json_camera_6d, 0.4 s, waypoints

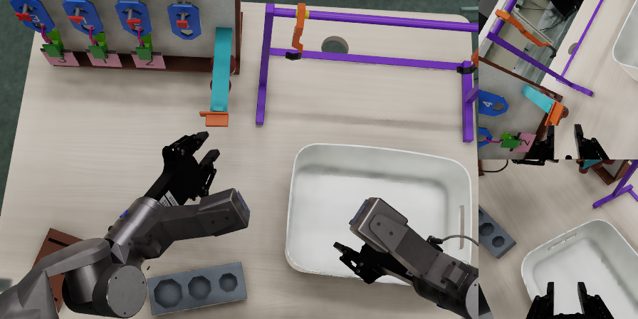R 157 110 833, -50 -19 84, 59 -79 18, 31. L -48 -18 853, 44 -62 65, 44 78 44, 26. Camera 975, 0 -28 -96
{"right": {"position": [0.157, 0.110, 0.833], "rotation": [-0.630, -0.589, -0.507, 0.591, -0.786, 0.179], "gripper": 0.031}, "left": {"position": [-0.048, -0.018, 0.853], "rotation": [0.782, -0.089, -0.616, 0.439, 0.781, 0.444], "gripper": 0.026}}

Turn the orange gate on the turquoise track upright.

{"right": {"position": [0.209, 0.157, 0.831], "rotation": [-0.787, -0.393, -0.475, 0.350, -0.919, 0.182], "gripper": 0.030}, "left": {"position": [-0.032, -0.025, 0.868], "rotation": [0.943, 0.008, -0.331, 0.275, 0.540, 0.796], "gripper": 0.026}}
